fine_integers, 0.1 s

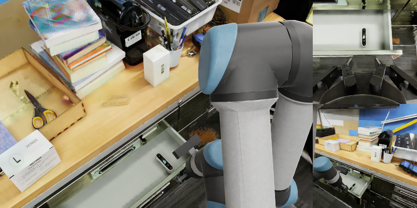R 421 -50 214, 34 1 -94, 4 -100 1, 60. Camera 129 301 1176, 48 -37 -80, -61 -79 0
42111,-5018,21386,-30919,-691,-5407,5985

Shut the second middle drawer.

41334,-5111,17709,-30753,-715,-5952,5967
